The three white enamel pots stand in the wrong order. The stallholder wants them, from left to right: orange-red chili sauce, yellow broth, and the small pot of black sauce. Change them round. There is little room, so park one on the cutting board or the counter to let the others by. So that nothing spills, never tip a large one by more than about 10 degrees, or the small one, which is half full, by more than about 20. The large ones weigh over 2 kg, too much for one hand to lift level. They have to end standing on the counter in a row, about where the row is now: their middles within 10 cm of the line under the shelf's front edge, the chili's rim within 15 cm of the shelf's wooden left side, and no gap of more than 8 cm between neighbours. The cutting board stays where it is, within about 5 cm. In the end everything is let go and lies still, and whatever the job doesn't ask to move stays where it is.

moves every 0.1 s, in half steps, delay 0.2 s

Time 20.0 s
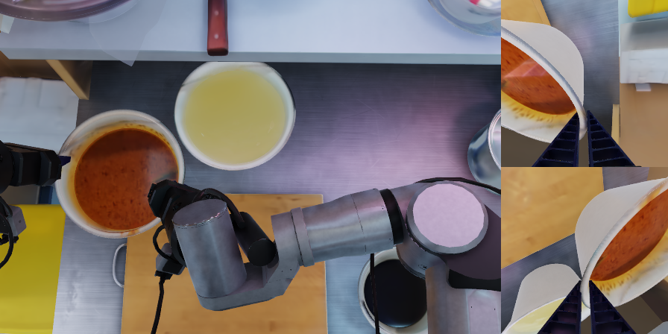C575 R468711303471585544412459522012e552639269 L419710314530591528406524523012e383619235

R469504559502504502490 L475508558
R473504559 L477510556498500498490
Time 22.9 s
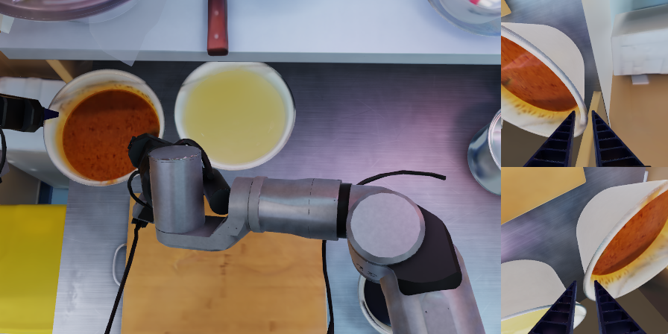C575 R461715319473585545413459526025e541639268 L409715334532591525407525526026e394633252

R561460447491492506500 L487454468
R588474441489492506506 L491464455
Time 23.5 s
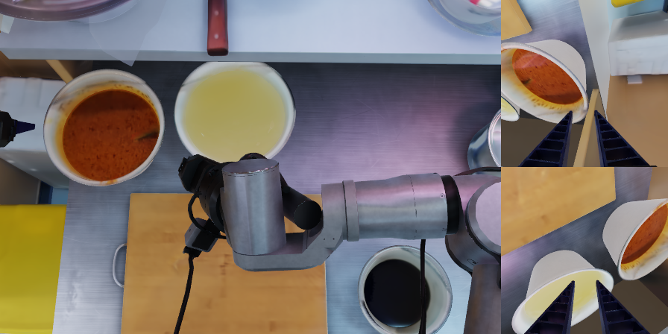C575 R487706303467588533413458524032e574631266 L405704322531592525407525526032e385622239

R612498430489492504500 L502498491
R613502432491494504500
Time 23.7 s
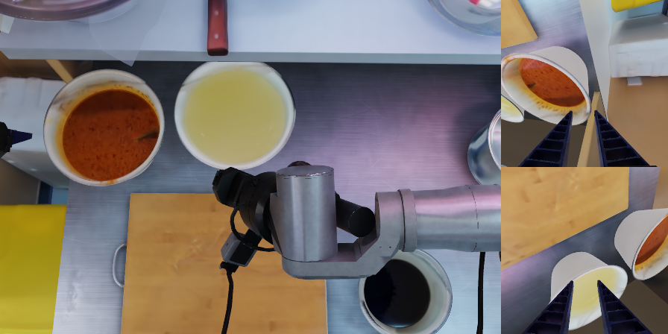C575 R500706296464589527413457524035e588629261 L405703319531592525407525526032e384620237

R613506434493496504500
R615510434495496503500
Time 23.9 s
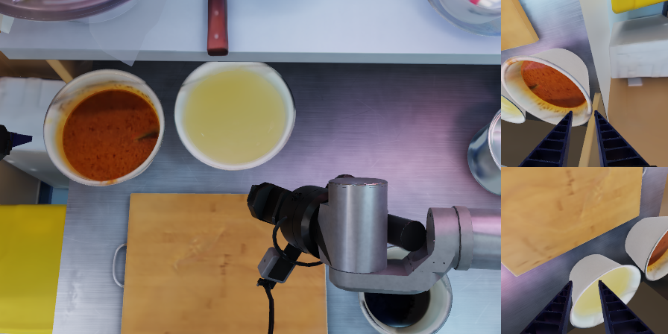C575 R512706289462590524413457523036e600626252 L405703318532592525407525526032e383620236

R617512433494498501500
R617514431494498501500
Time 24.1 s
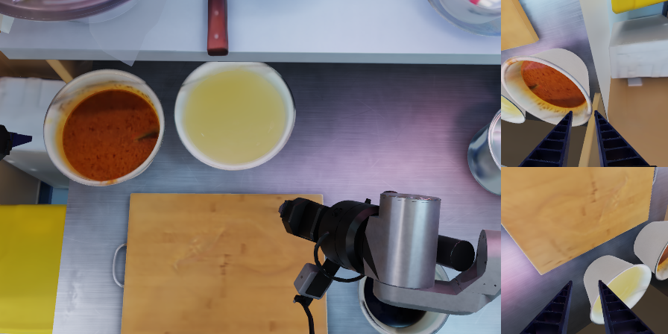C575 R524707282461590521413457522036e610622241 L405703318532592525407525526032e383620236

R617514433495498503500
R617514435492500502500
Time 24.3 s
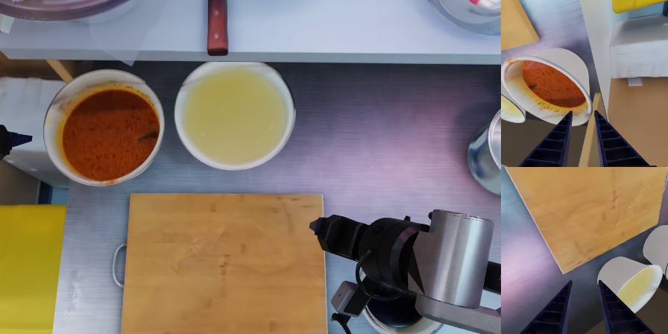C575 R537708275460590519413457522036e616617227 L405703318532592525407525526032e383620236

R620514439494500501500
R621518443494500501505
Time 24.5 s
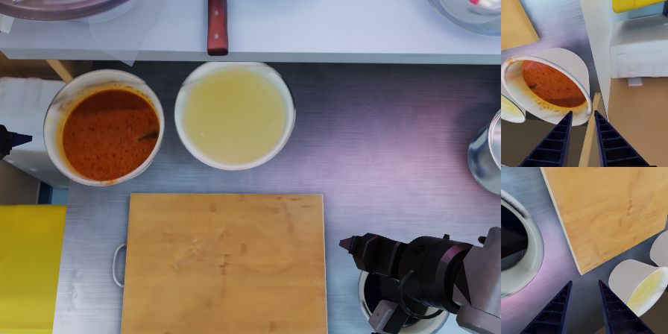C575 R549709268459590516413457522036e619611215 L405703318532591525407525526032e383620236

R627522441494502501505
R629522443496502501500e486460444
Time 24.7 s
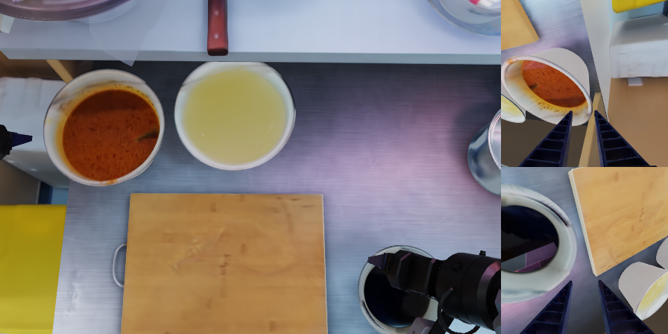C575 R560711262458590514413456521038e620607205 L405703319532591525407525526032e383620236

R632522445496502501500e487470458
R621520451496502499500
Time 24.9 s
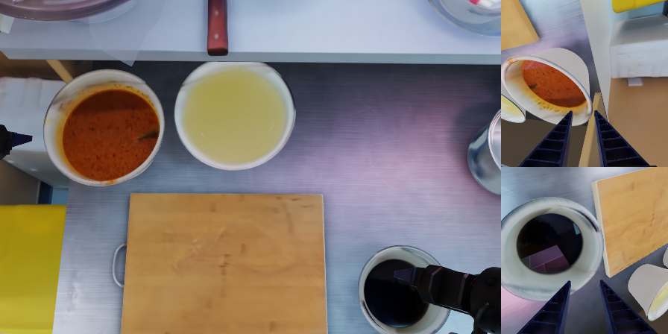C575 R570713256457590512413456521040e619603199 L405703319532591525407525526032e383620236

R605518456
R555510481
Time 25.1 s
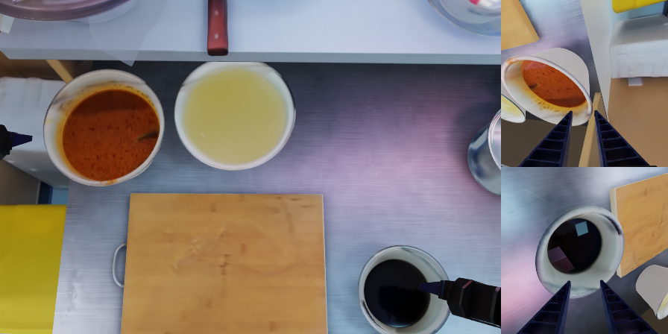C575 R582715251457590510413456521040e618601196 L405703319532591525407525526032e383620236

R516502499
R501498504
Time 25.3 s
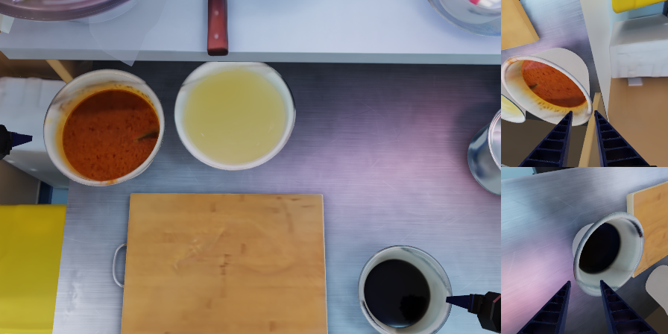C575 R589716248458590510413457523040e617601194 L405703319532591525407525526032e383620236

hold
hold
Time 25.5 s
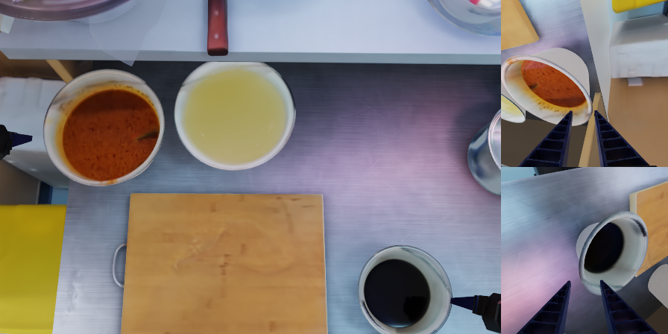C575 R589716248458590511413456523040e617601194 L405703319532591525407525526032e383620236

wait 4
R492516502
R486532503
R480548500
R476556501
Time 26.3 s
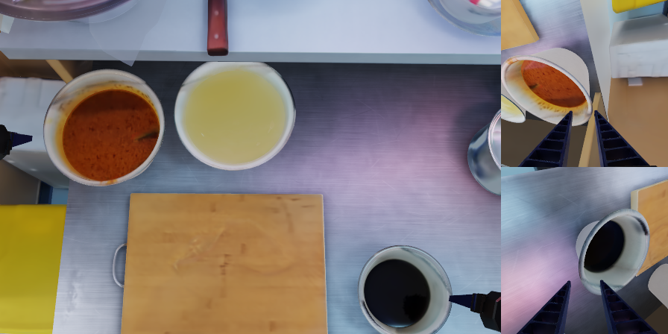C575 R588719249458590511413456522040e618603196 L405703319532591525407525526032e383620236

R477552499
R483542497
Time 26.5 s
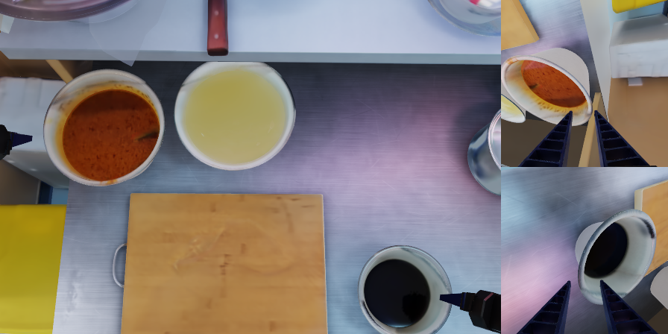C575 R586725250458590511413456522040e619606200 L405703319532591525407525526032e383620236

R491524498498500500460
R498508498498500500460
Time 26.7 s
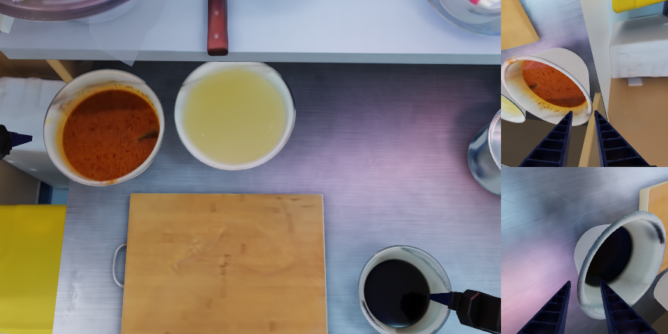C575 R584729250458590511413456522040e620608203 L405703319532591525407525526032e383620236

R500502498498500500474
R498502498498500500490
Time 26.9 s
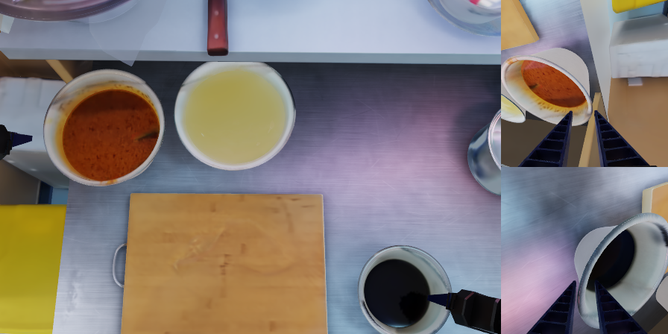C575 R584730250458590511413456523011e620609204 L405703319532591525407525526032e383620236

R498502500500498500490
R498500500500498500490
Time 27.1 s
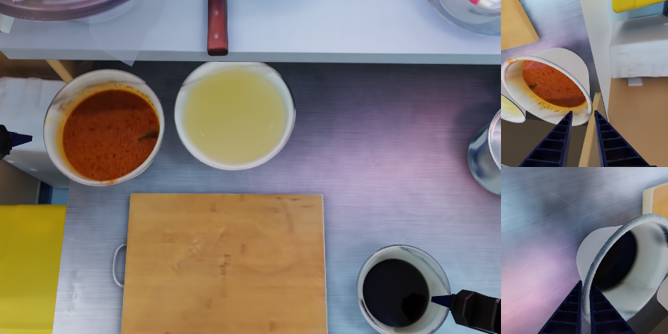C575 R584730250458590510413456523011e620609204 L405703319532591525407525526032e383620236

R500488500
R500476500
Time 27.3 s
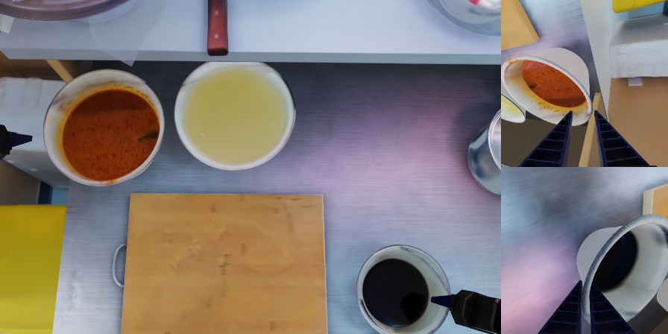C575 R584730250458590510413457522011e620609204 L405703319532591525407525526032e383620236

R498468502
R495466507
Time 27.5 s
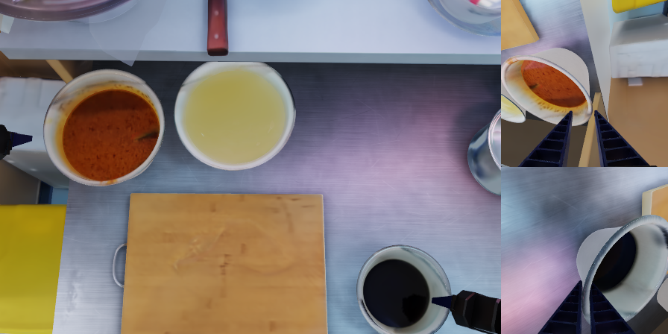C575 R584728249458590509413457523011e620608203 L405703319532591525407525526032e383620236

R497480505
R497492505
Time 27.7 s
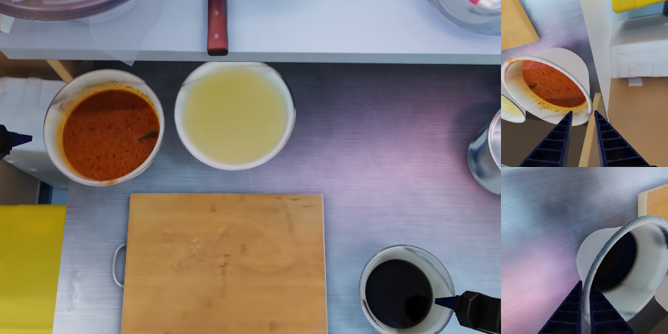C575 R584725249458590509413457523011e620606201 L405703319532591525407525526032e383620236

R497496505
R499496504
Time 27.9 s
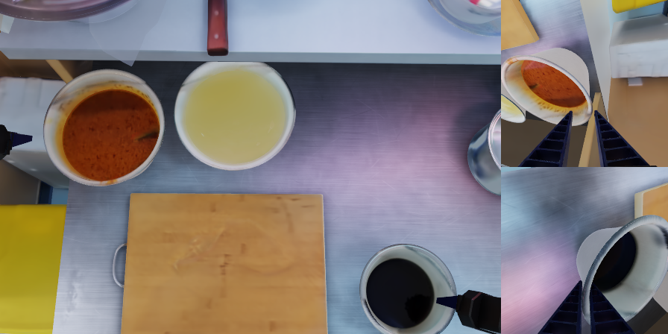C575 R584725249458590509413457523011e620606200 L405703319532591525407525526032e383620236

R499496504
R499496504
R498498502
hold
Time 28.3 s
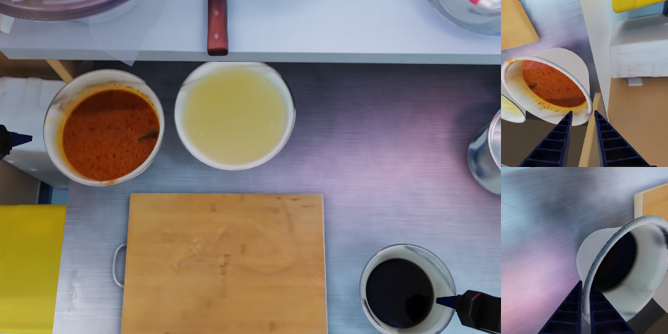C575 R584724249458590509413457523011e620606200 L405703319532591525407525526032e383620236

hold
hold
